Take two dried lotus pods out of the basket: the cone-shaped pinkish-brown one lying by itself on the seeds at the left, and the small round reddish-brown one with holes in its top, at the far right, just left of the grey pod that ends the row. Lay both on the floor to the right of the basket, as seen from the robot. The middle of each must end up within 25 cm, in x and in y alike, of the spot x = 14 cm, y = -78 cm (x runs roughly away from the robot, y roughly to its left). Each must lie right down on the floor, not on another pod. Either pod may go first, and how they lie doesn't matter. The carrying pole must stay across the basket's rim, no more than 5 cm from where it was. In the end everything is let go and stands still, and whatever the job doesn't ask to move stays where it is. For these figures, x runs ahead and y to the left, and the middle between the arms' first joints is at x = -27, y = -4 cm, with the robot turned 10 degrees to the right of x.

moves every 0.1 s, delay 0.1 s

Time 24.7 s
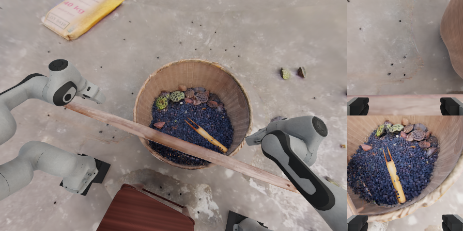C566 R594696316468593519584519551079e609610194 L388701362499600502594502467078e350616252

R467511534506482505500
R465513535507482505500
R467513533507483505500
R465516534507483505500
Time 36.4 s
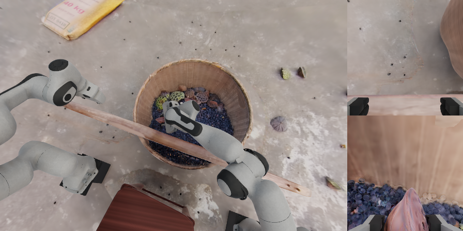C566 R479759355430571496483488598043e568670267 L388701362499600502594502467078e350616252

R504496492
R502498494
R500501496
R499502499
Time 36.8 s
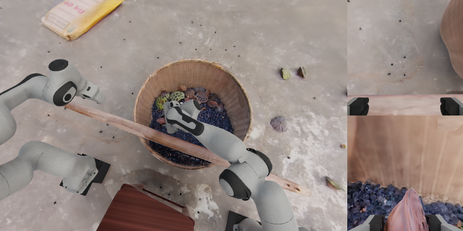C566 R480757354430571494482490598043e569668266 L388701362499600502594502467078e350616252

R499502500
R499501502
R499501503
R499501503
R499501503
R499501502
R499501502
R498501502
R499501502
R499501502
R499501502
R499501502
R499501502
R499502502
R499502501
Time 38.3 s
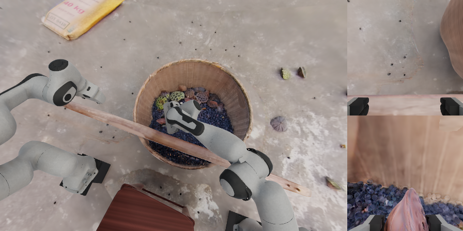C566 R480757354430571494482490598043e569668266 L388701362499600502594502467078e350616252

R499502501
hold
hold
hold
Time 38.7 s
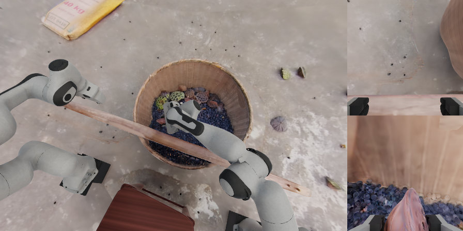C566 R480758354430571494482490598043e569669267 L388701362499600502594502467078e350616252

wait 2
R505490500
R510481500500501500500
R519465500500502500500
R526451498500503500500
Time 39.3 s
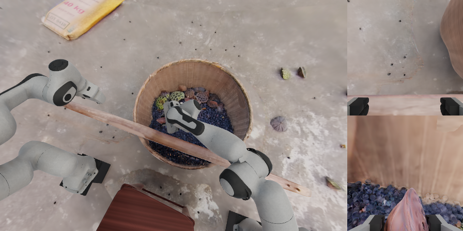C566 R480756355429570495483489598043e570666266 L388701362499600502594502467078e350616252

R535439494499504499500
R542433489498505499500
R547433485497505498500
R551435481496506498500
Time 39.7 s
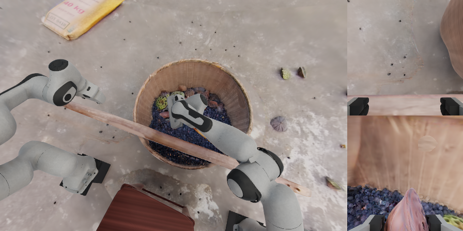C566 R488739359428570500486485598043e576656264 L388701362499600502594502467078e350616252

R555439479495506498500
R558442478495507498500
R561446477495507499500
R563449477495508499500
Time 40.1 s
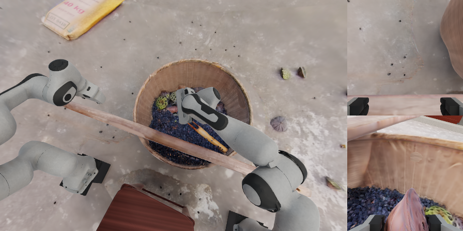C566 R504719359429570504490485598043e585640257 L388701362499600502594502467078e350616252

R566453476495509499500
R568455475495509500500
R564462475495509500500
R560468475495508500500
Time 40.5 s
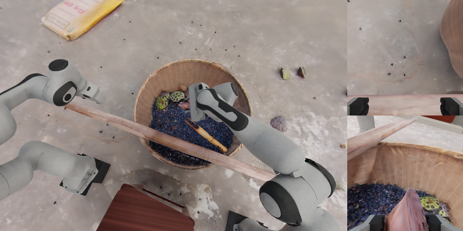C566 R519708359430571507495485599043e591631251 L388701362499600502594502467078e350616252

R553474476495508500500
R551478477495507501500
R550479478495507501500
R550480479496507502500
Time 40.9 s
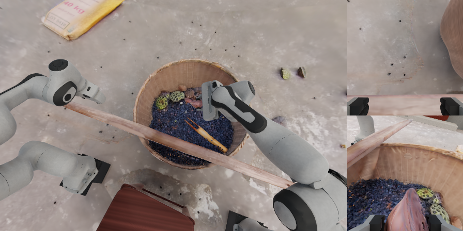C566 R535701357431572510500486599043e597624243 L388701362499600502594502467078e350616252

R551482479496507502500
R552483478497507502500
R551484478497507502500
R551486478498507502500
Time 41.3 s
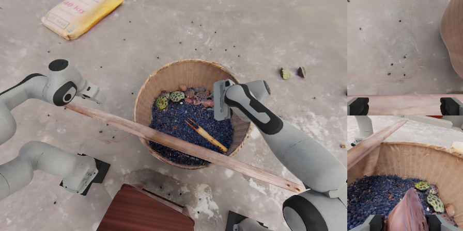C566 R548697356432572512504488599043e600621239 L388701362499600502594502467078e350616252

R552487478498506503500
R550488478498505503500
R551490478498505503500
R551491478499506503500
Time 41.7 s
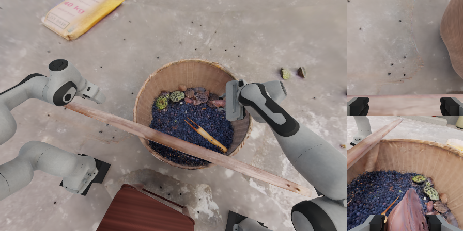C566 R564694355433573515509488599043e604618234 L388701362499600502594502467078e350616252

R550492478499506503500
R550494478499505503500
R549495478499505503500
R548495478499505503500
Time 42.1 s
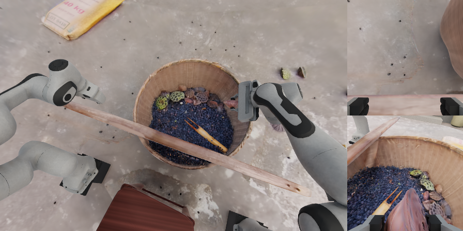C566 R579693353434573517513488598043e607617231 L388701362499600502594502467078e350616252

R548497478499505503500
R548498478499505503500
R547499479499505503500
R548501479500505503500
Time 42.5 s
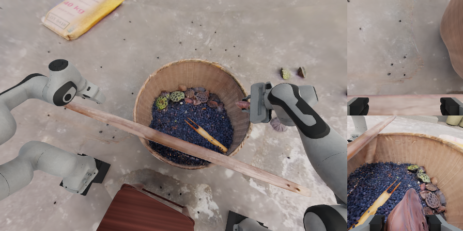C566 R591693352434572520517489598043e610616230 L388701362499600502594502467078e350616252

R548503479500505503500
R546504479500505503500
R545507479499505503500
R544509480499505503500
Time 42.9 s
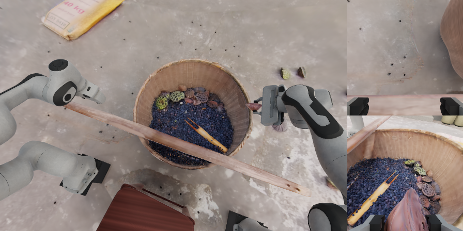C566 R606695350435572523521488597043e612616229 L388701362499600502594502467078e350616252

R543511481499505503500
R543515482499505503500
R542519484500505503500
R540522485500505503500
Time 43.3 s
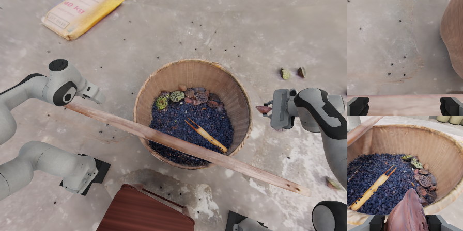C566 R621700347436573526525488596043e616617230 L388701362499600502594502467078e350616252

R538526486500504503500
R537529487500505504500
R535529489500505504500
R533532490500505504500
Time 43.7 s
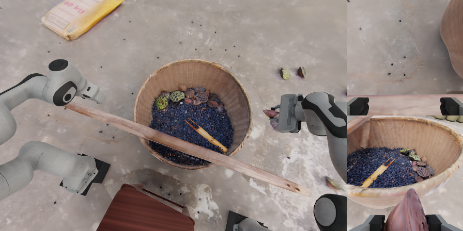C566 R633708345437573527528489595043e619619233 L388701362499600502594502467078e350616252

R531534491500505504500
R528534493501505504500
R526537495501505504500
R525540497502506503500
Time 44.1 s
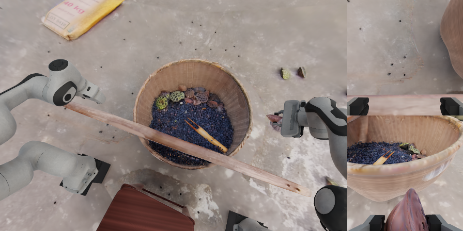C566 R640718342437573527530490595043e622622237 L388701362499600502594502467078e350616252

R524540499502506502500
R522543500502506502500
R520544500502506502500
R518544501502506502500
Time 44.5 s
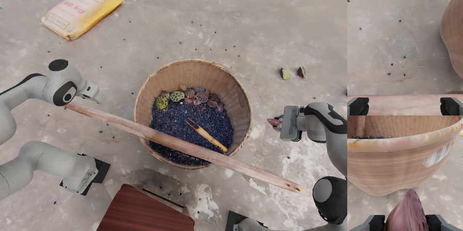C566 R646730342437572529532490594043e626626242 L388701362499600502594502467078e350616252

R516546501502506501500
R514547501502506501500
R512546502502505501500
R510547502501505501500
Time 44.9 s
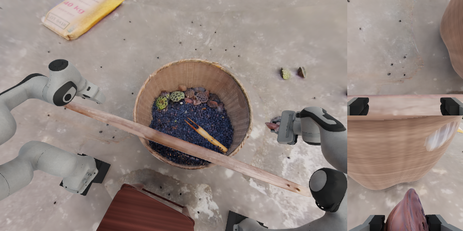C566 R649744341437572530534490594043e630632249 L388701362499600502594502467078e350616252

R509548502501505501500
R508547503502505501500
R507548503502505501500
R506548503502505501500
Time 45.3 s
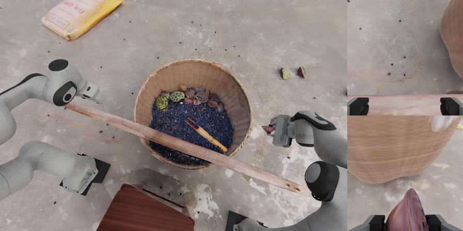C566 R650760341437571531535491593043e633641255 L388701362499600502594502467078e350616252

R505547503502505500500
R505548503502506500500
R505549503502506500500
R506548502501505500500
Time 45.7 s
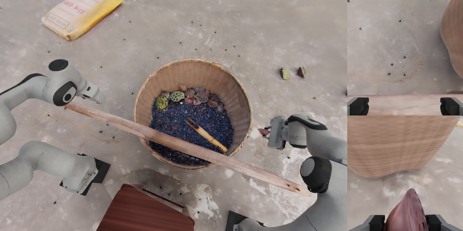C566 R650775341437571532536491593043e637649260 L388701362499600502594502467078e350616252

R506549502501505500500
R507549503501505500500
R507548503502505500500
R506549503502505500500
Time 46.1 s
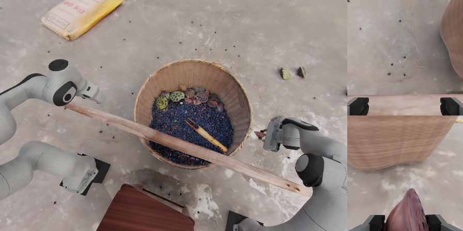C566 R650789341437571532537491593043e640659264 L388701362499600502594502467078e350616252

R507550503502506500500
R507549503501506499500
R507549503501506499500
R507546504501505499500
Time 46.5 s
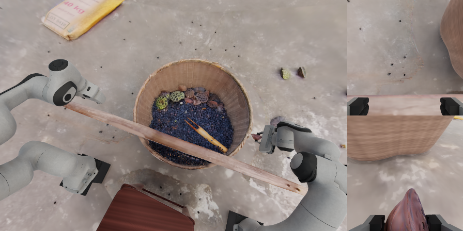C566 R650801340438571533538491592043e642669267 L388701362499600502594502467078e350616252

R507540504502505499500
R507527504502505499500
R507522504502505499500
R507518504501505499500
